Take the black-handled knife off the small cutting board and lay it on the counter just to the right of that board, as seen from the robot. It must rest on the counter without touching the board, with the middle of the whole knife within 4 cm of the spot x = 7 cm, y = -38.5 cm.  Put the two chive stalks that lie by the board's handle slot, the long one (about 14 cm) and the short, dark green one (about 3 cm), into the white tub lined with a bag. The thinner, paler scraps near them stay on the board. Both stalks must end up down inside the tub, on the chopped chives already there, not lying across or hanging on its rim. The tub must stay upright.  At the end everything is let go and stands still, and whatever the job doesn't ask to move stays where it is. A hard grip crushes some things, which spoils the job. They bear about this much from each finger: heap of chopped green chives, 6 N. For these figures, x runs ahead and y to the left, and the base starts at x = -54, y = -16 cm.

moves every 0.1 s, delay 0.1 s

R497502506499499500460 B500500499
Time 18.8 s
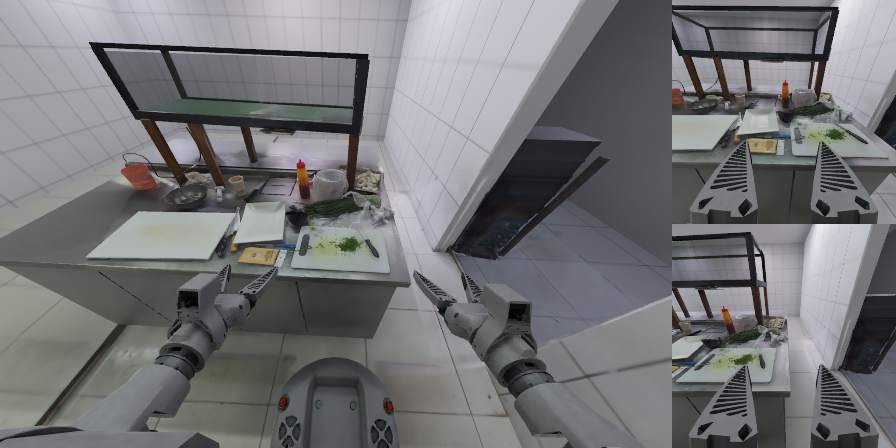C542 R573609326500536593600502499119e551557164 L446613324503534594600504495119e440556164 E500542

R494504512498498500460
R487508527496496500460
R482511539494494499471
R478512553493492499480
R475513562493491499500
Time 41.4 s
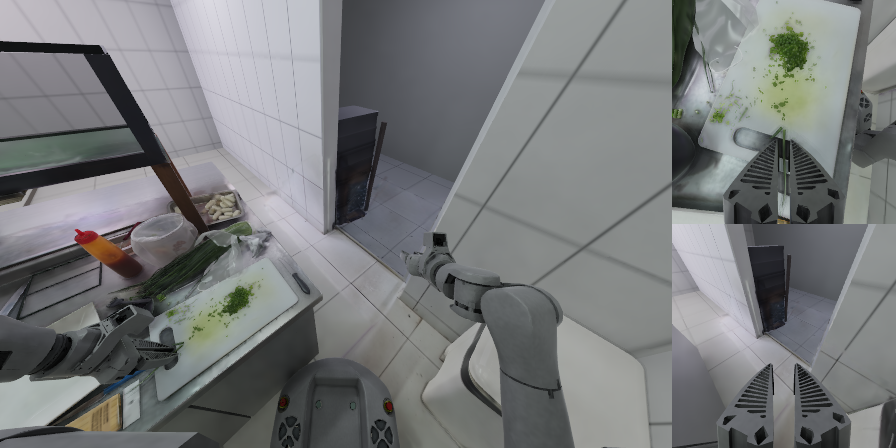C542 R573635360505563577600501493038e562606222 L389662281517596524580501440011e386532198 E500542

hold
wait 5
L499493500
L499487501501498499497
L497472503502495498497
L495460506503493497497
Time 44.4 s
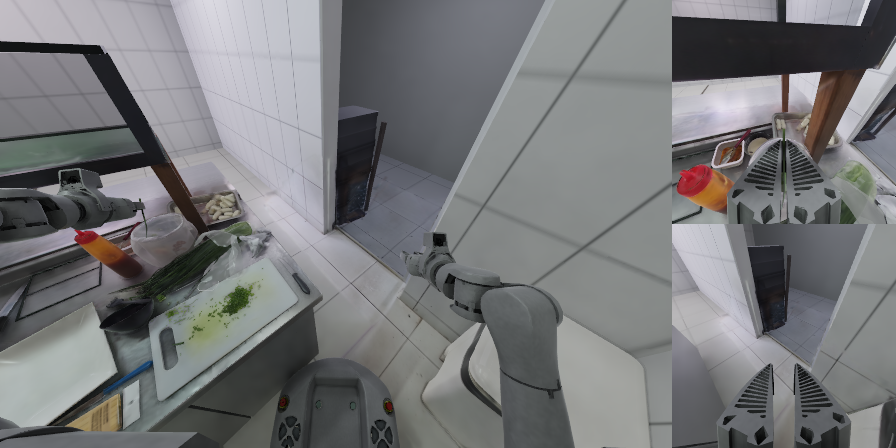C542 R573635360505563577600501493038e562606222 L341603376466551579593505537004e387566233 E500542

L488507525502495501497
L490513520502496500497e500500517
L493520510500498499497e501500509
L496525503
L500528501498500499497
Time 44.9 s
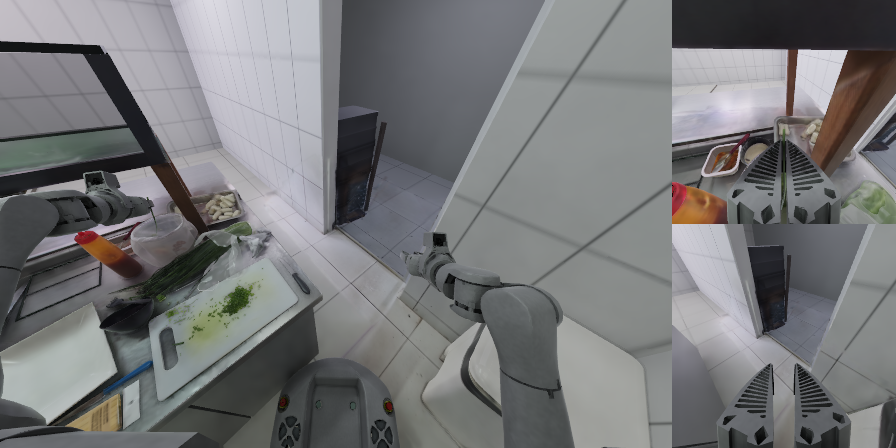C542 R573635360505563577600501493038e562606222 L337610385461549578590505543004e388567242 E500542

L502532500496500498497
L500532499495499497497
L499528500495499497497
L500528500495500497497
L500529500494500497497
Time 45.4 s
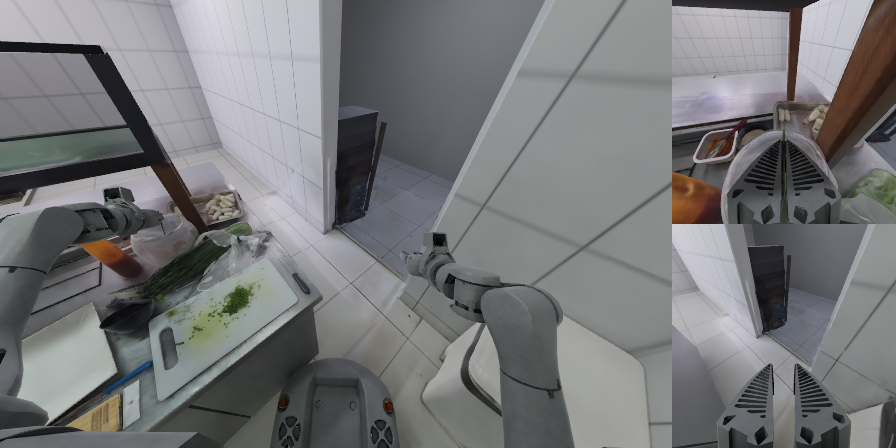C542 R573635360505563577600501493038e562606222 L337626385462557573590505543004e388568246 E500542

L499528500494500497497
L500525500494500497497
L499518500495500497497
L499511500497500498497
L499504500498500499515
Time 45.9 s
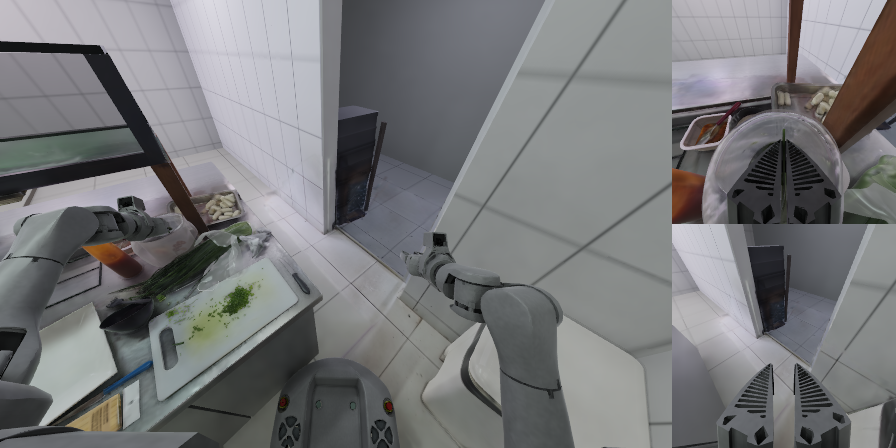C542 R573635360505563577600501493038e562606222 L337638384465565568591504542004e388566252 E500542

L501502500499500500515
L501500500500500500512
hold
hold
hold
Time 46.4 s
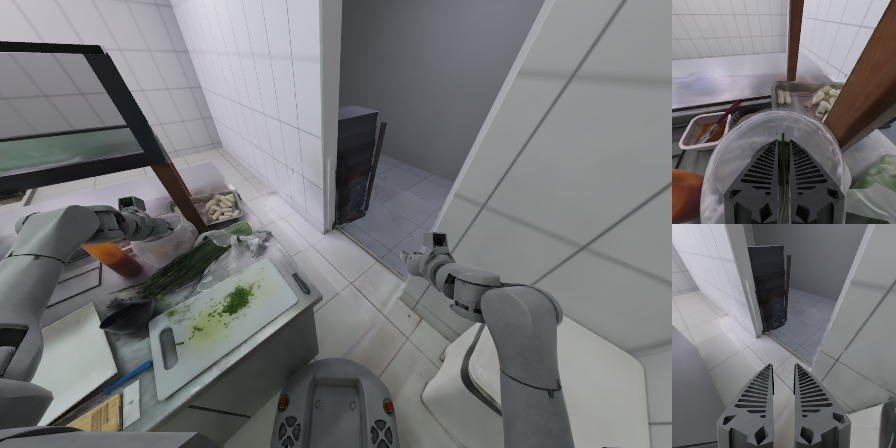C542 R573635360505563577600501493038e562606222 L338639384466565567591504542017e388566252 E500542

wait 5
L500494499
L500488498
L505476492500505500500
L508465486499508500500
L514466473497514500500
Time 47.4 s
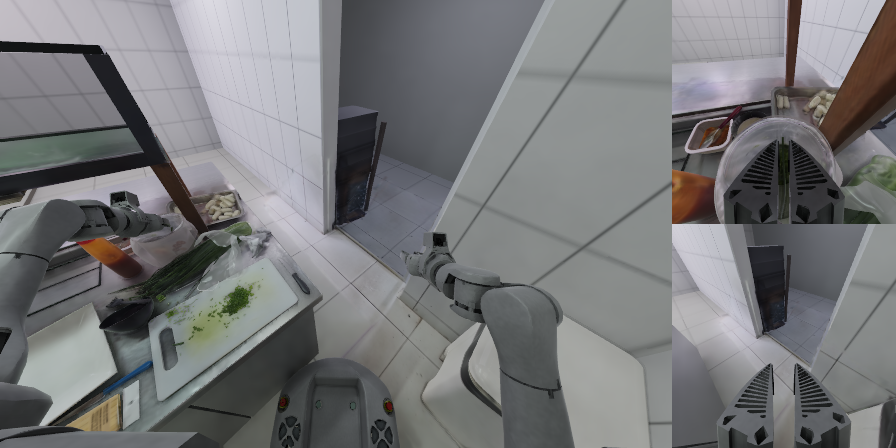C542 R573635360505563577600501493038e562606222 L338631383468565569592504539017e387562249 E500542

L521472465496519499500
L526485455494524500500
L530495448492527500500
L531505445491528501500
L532511446491528501500
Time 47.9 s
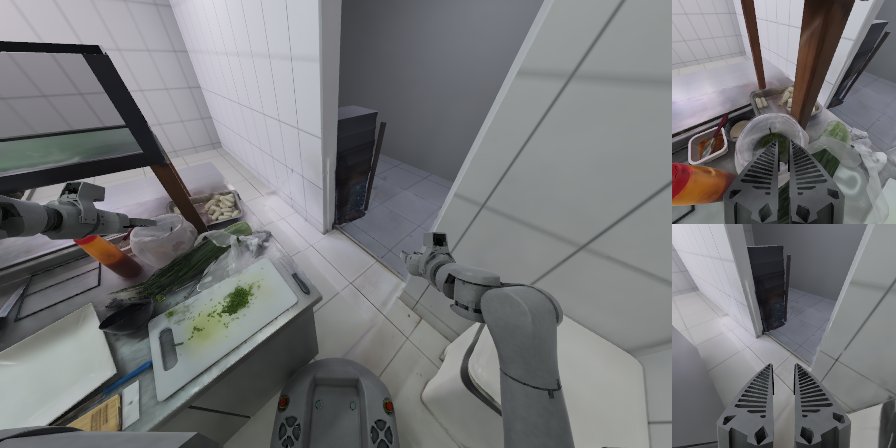C542 R573635360505563577600501493038e562606222 L348616364496568573600503502017e381546232 E500542

L533516446491528501500
L532516447491528501500
L531516448492528502500
L530515449493528503500
L531516449493528503500
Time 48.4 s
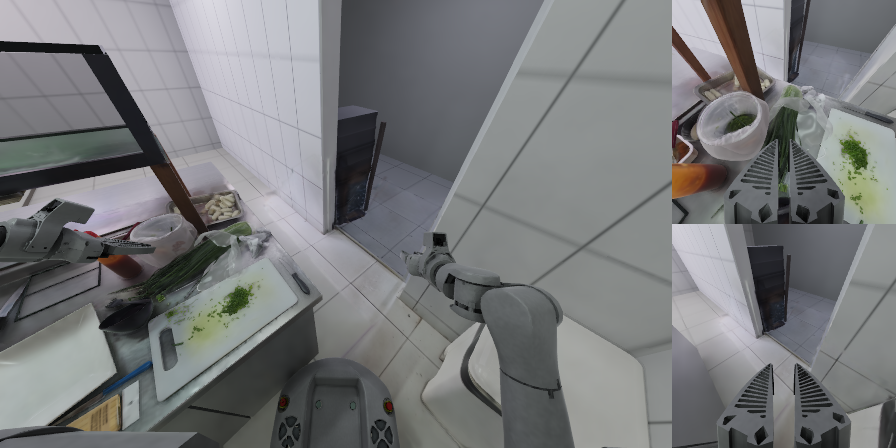C542 R573635360505563577600501493038e562606222 L361619338527577557588504453017e380535222 E500542

L530516450494527503500
L530515451495527504500
L530515450495528504500e500481494
L531517450495528505500e500475496
L533523445494528505500
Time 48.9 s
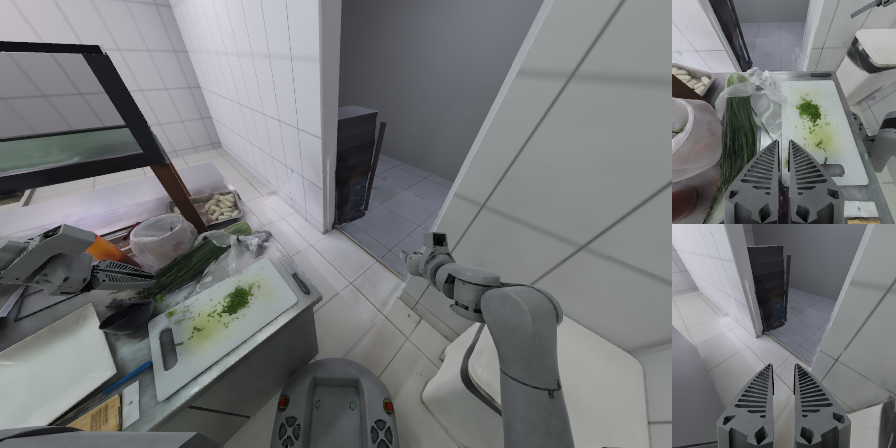C542 R574635360505563577600501493038e562606222 L374625315543584534556504417017e381530218 E500542

L532526446495527505500
L530527450497526505500
L523527462498519503500e500487499
L518527473499512502500e499485505
L512535481498505501500
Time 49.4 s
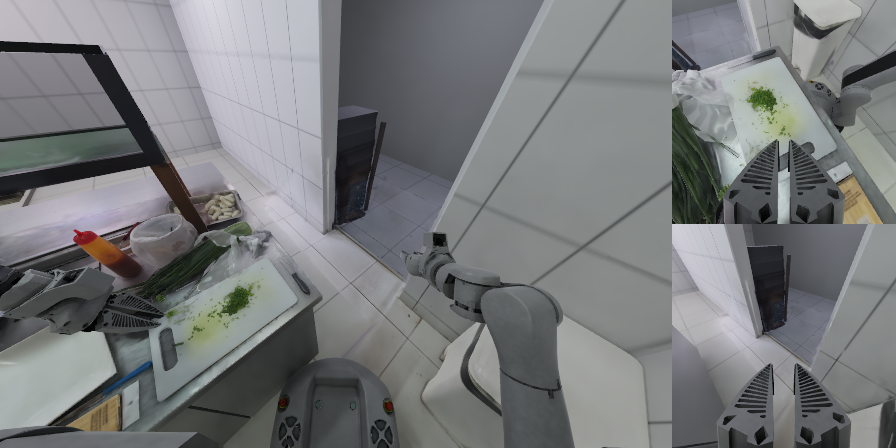C542 R574635360505563577600501493038e562606222 L386637295545589512519503402017e381524216 E500542

L509541486
L505541492
L503538496
L501527500e498504520
L500518502e499502517
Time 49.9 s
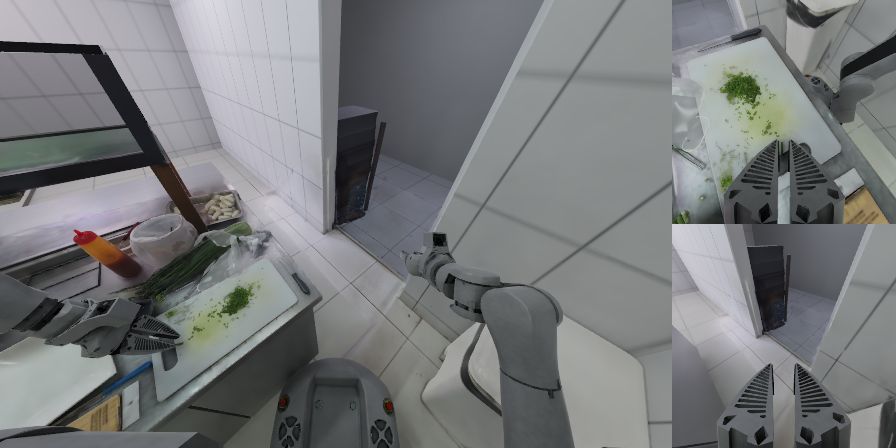C542 R574635360505563577600501493038e562606222 L389656289544589509517502401017e380525222 E500542

L502510499
L502503499
hold
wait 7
L499501499500502500500
L498502499501503500500
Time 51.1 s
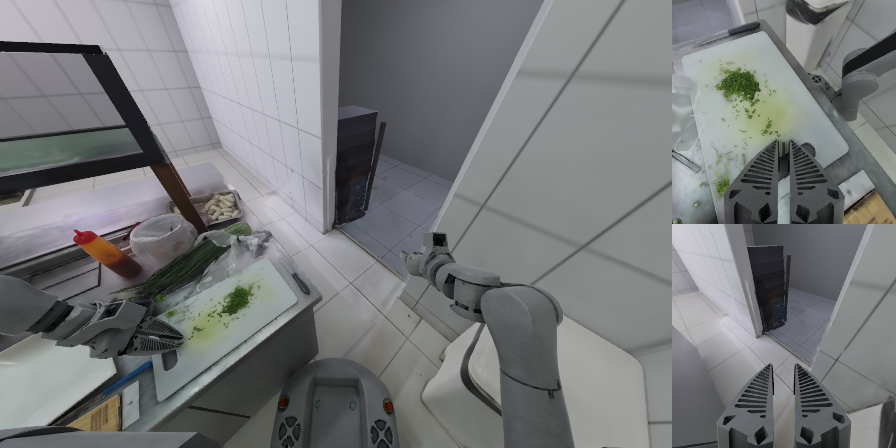C542 R574635360505563577600501493038e562606222 L389660290544589509516502401017e380526226 E500542

L498502500
L499502501
L499502501
L499502501
L498502501
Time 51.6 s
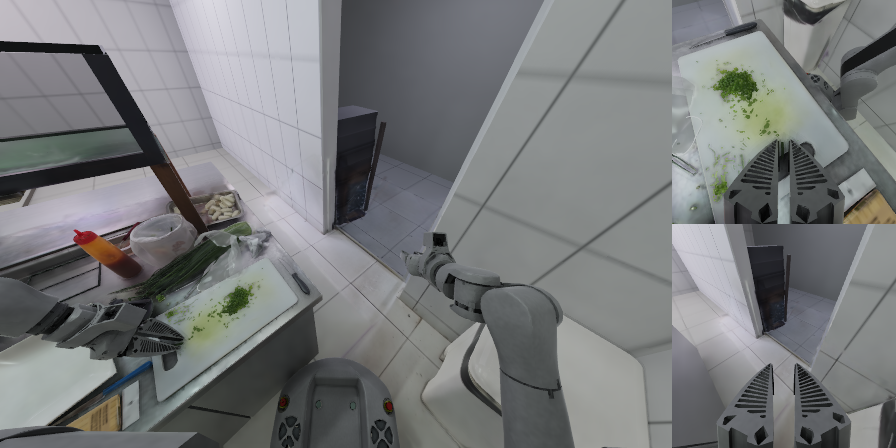C542 R574635360505563577600501493038e562606222 L389661289545589509514502401017e380526227 E500542

L498502501
L498501501
L500500500
hold
hold
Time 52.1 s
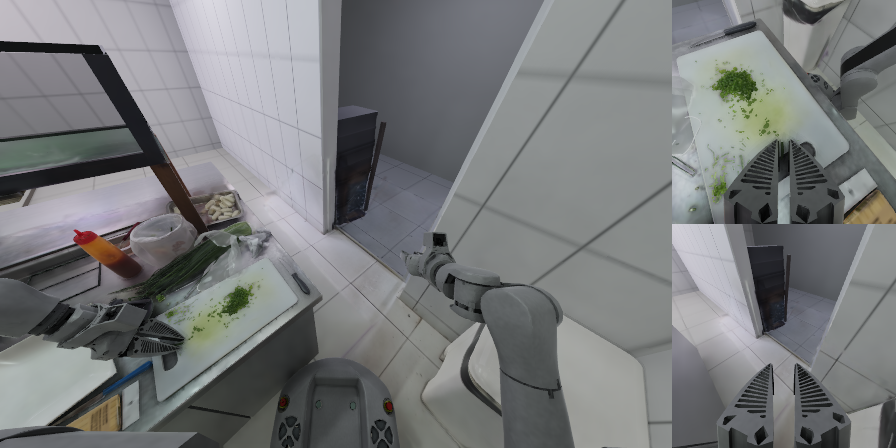C542 R574635360505563577600501493038e562606222 L389661289545589509514503401017e380526227 E500542

L497500500
L497501500
L498502501
hold
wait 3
L499501500500499500484
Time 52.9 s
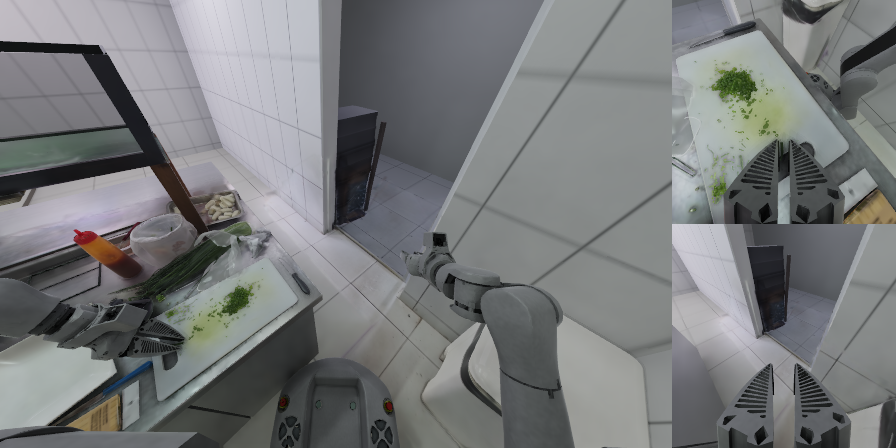C542 R574635360505563577600501493038e562606222 L389661289545589509514503401017e380526227 E500542

L499501500500499500483
hold
hold
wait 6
L499494500
L499487501500498499497
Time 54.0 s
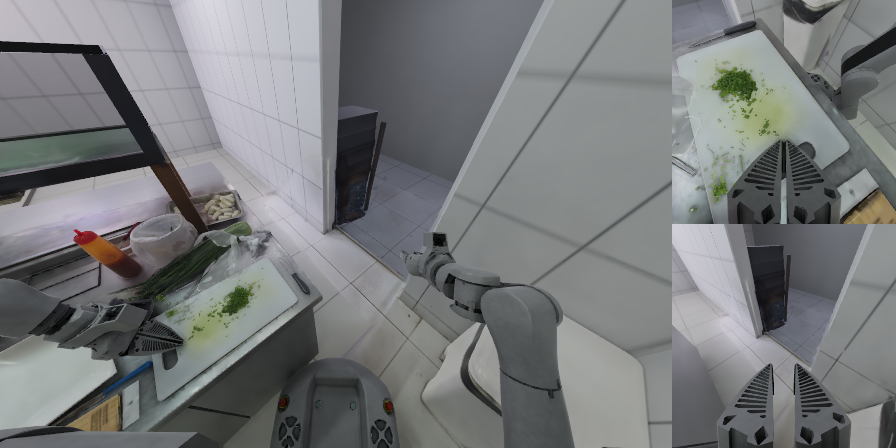C542 R574635360505563577600501493038e562606222 L389661289545589509514503401004e380526226 E500542

L496472505500494497497
L494461507500491496497
L489458511500487497497
L487459514500483497497
L485466516501481496497
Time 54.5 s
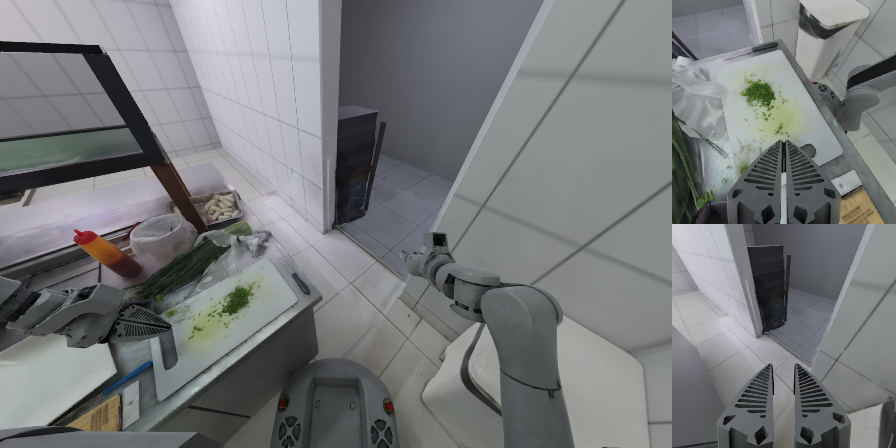C542 R574635360505563577600501493038e562606222 L385644294546587517529503404004e380522219 E500542

L484471517501481497497e503485490
L483476520501481498497e502483494
L484482516499481498497
L483485517500480498497
L483485520501480498497
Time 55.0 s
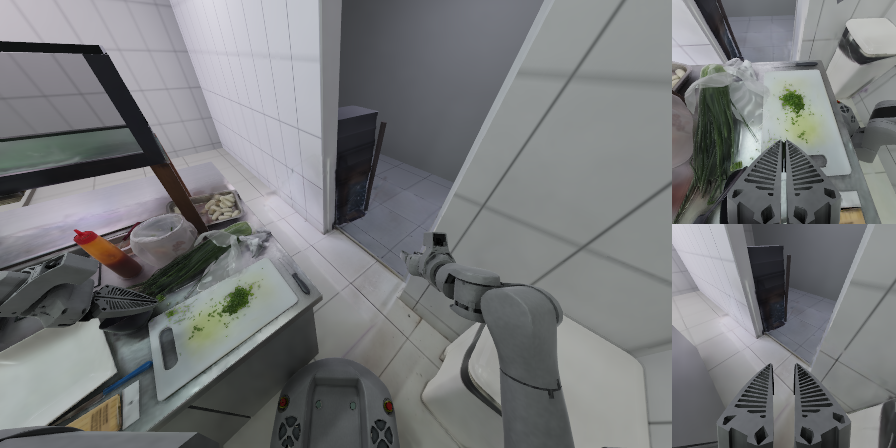C542 R574635360505563577600501493038e562606222 L378631304541584534559503419004e382517213 E500542

L483486521501481498497
L483486523501481498497
L483488524501481499497
L483489524502481499497
L483489524502481499497
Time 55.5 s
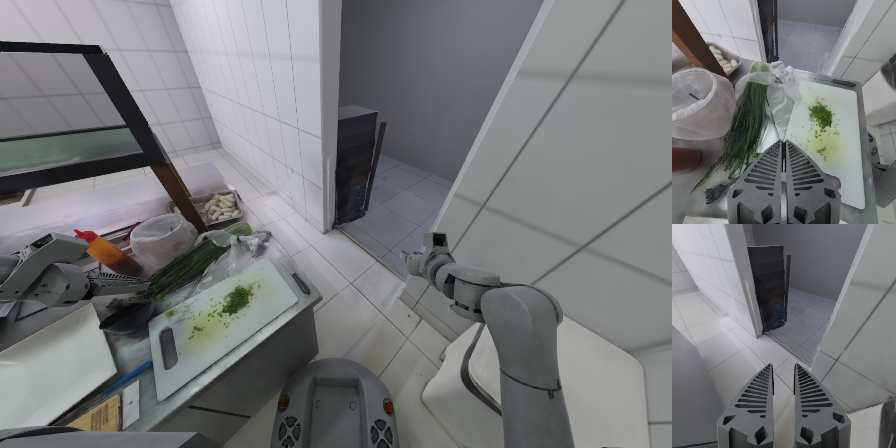C542 R574635360505563577600501493038e562606222 L370625315529583548583503445004e382516211 E500542

L482489524502481499497
L483489526502482499497
L483489528502482499497
L483489529502481500497
L482489530502481500497
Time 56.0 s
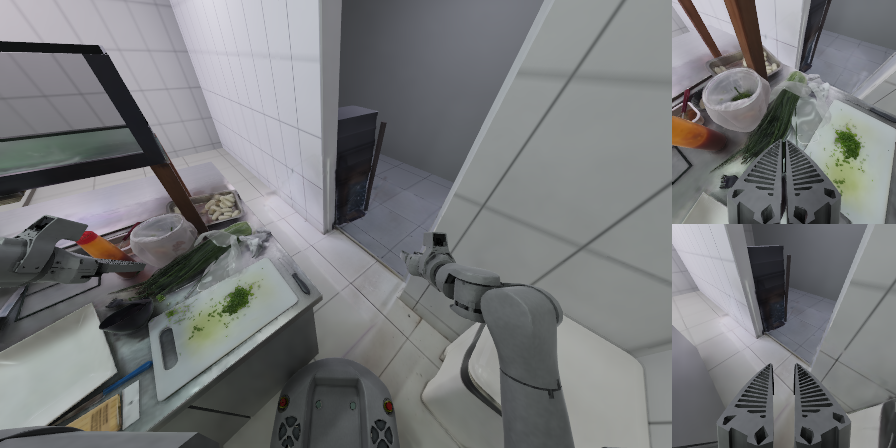C542 R574635360505563577600501493038e562606222 L362621328511581558597503476004e382519213 E500542

L482490532502482500497
L480491534502482500497
L479490537503483500497
L478490539503483500497
L477493544503485500497
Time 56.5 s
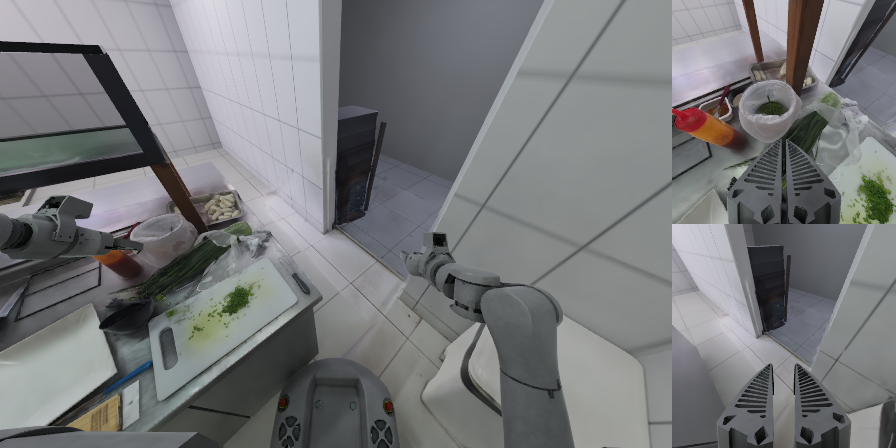C542 R574635360505563577600501493038e562606222 L353618342493579561600504506004e380523221 E500542

L476494549503487501497
L475499554504490501497
L477506556504493501497
L480518551503496501497
L480516561506496501497e501538550
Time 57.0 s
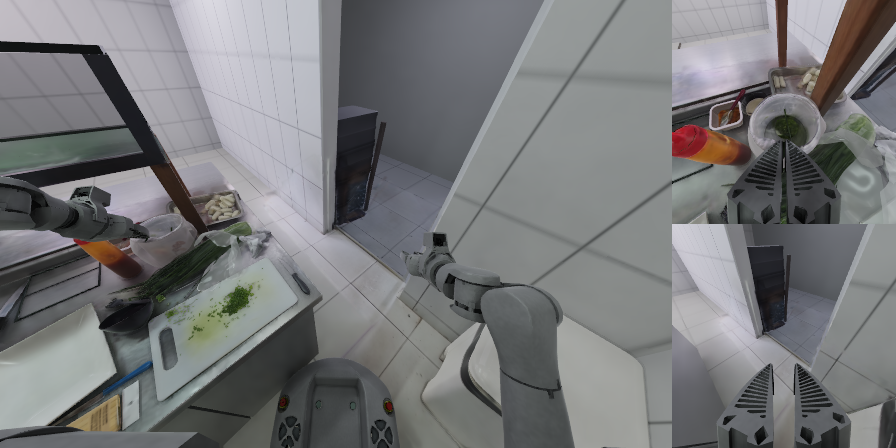C542 R574635360505563577600501493038e562606222 L342625360480579558596505527004e382523243 E500542

L478519566506496501497e501548552
L480531566505496500497e503555556
L490538564504498500497e505554557
L504537567504500499497e508549559
L515527567504502498497e509539554
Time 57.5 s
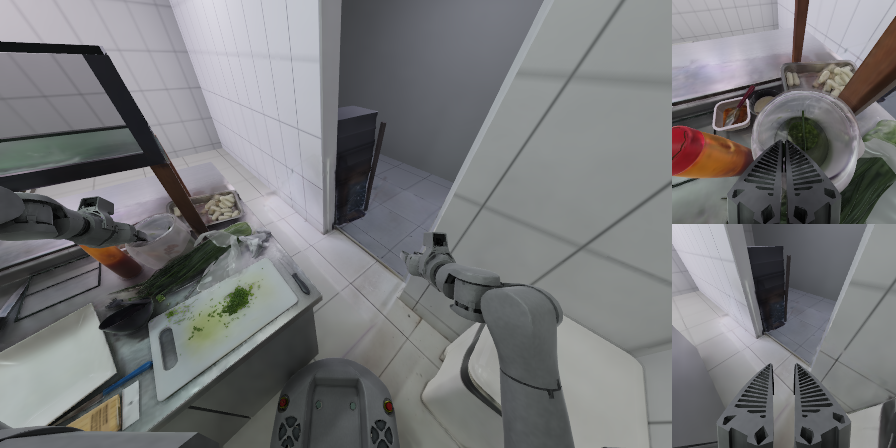C542 R573635361505563577600501493038e562606222 L331636365474578557594506534004e382534251 E500542

L519515560504503498497e509527545
L518498546504503498514e507513529
L510490524504501498511
L502495506501500499509
hold
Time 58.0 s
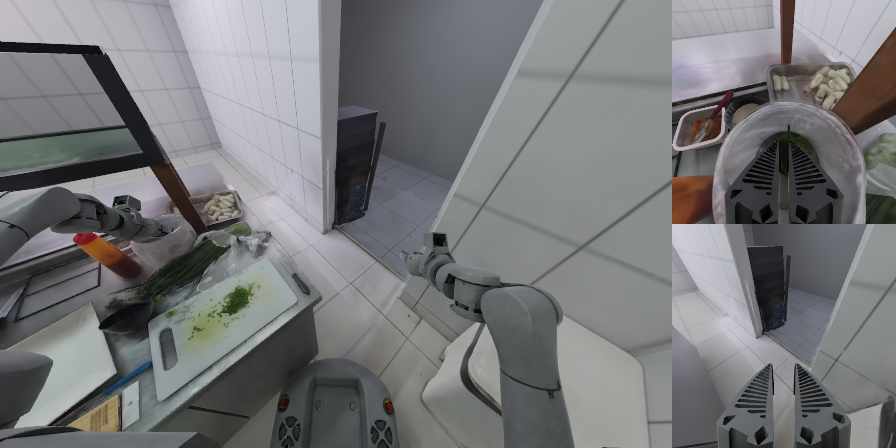C542 R573635361505563577600501493038e562606222 L335642380477577560595504532013e384544263 E500542

L502500501
hold
hold
hold
hold
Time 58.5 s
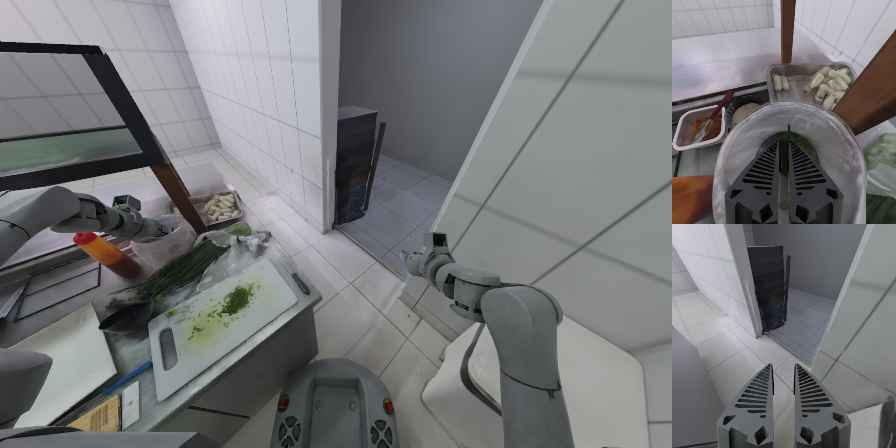C542 R573635361505563577600501493038e562606222 L335643380477577559595504532013e384543263 E500542

hold
L501492500502500501500
L501484500503499501500
L501471493504498503500
L503459490506497504500
L508460476506498506500e494504447
L514467464504499505500e497520439
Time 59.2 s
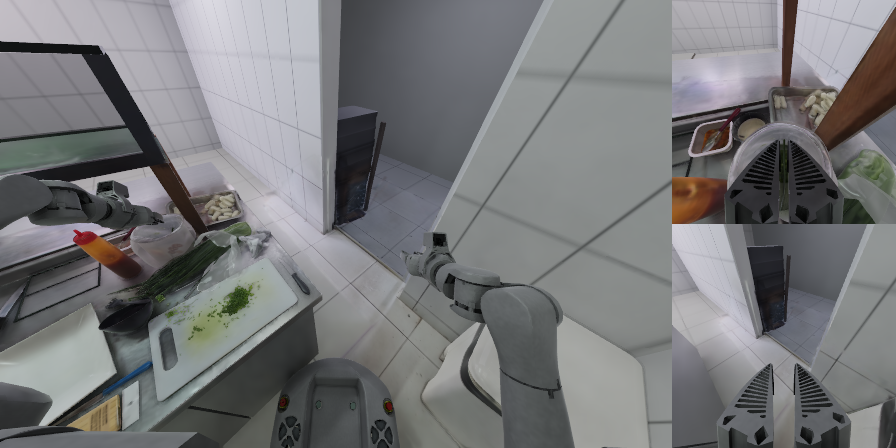C542 R573635360505563577600501493038e562606222 L337623382473569568593502536013e382541251 E500542

L523479447503500504500e501531430
L528485438502500503500e507533428
L531502436499501502500
L531505442499502500500
L524507456
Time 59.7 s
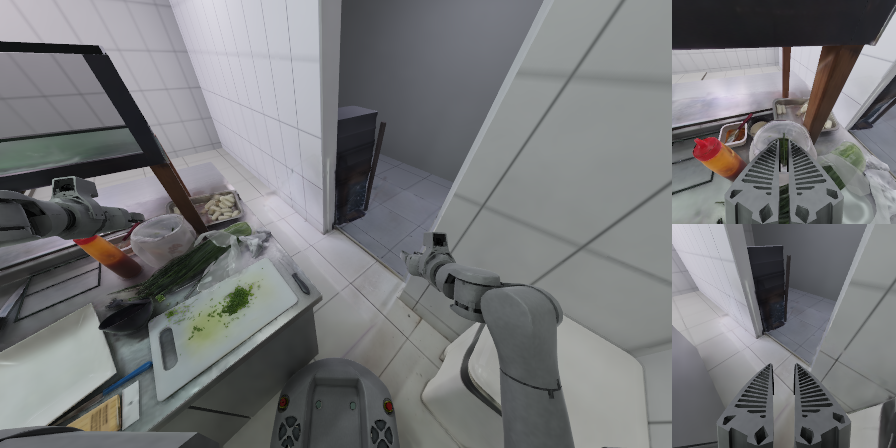C542 R574635360505563577600501493038e562606222 L347607360469560574593504536013e383552222 E500542

L517508468
L509506484
L503504494e501496493
L501502498e499495497
hold
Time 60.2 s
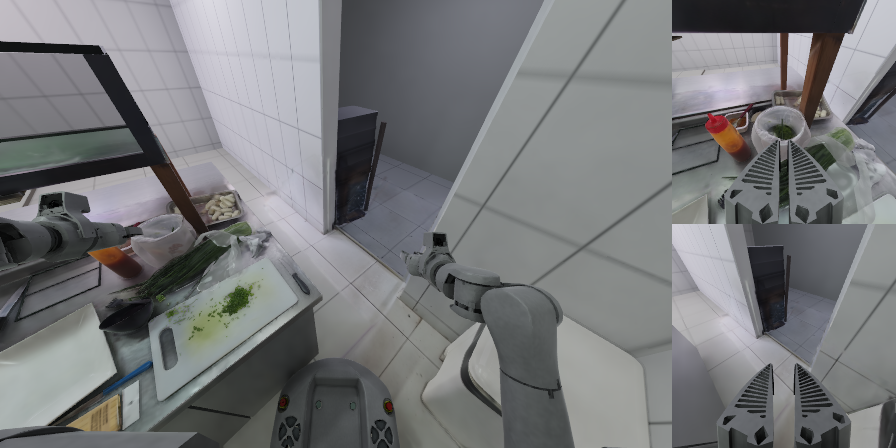C542 R574635360505563577600501493038e562606222 L353609349470562573594504535013e387556211 E500542

hold
hold
hold
hold
hold
hold
